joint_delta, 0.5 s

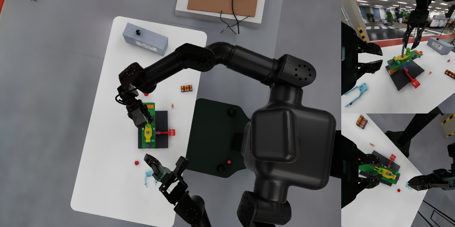R joints -95 -10 118 -50 -46 -13 73, 493 29 164, -32 38 -87, 76 64 0, 27. L joints -14 76 -39 -140 -20 32 -27, 449 183 168, 66 -39 -65, -63 18 -75, 18. Camera 368 57 1193, 2 -11 -99, -98 -22 1

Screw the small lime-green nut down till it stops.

R500498501495501501497473 L500500500500500500500499
